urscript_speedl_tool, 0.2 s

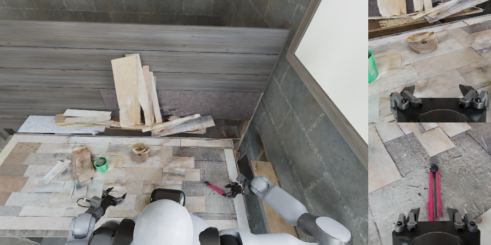R 293 1161 461, -44 86 26, 51 0 86, 58. L -347 1106 434, 26 59 77, 94 2 -34, 90. Camera 1199, 2 74 67, 100 -3 0

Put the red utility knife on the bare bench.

speedl(in_tool([-0.034, 0.000, 0.082, 0.01, -0.02, 0.00]), a=5) # right
rq_move(89) # right
speedl(in_tool([0.000, 0.000, 0.000, 0.00, 0.00, 0.00]), a=5) # left
rq_move(0) # left
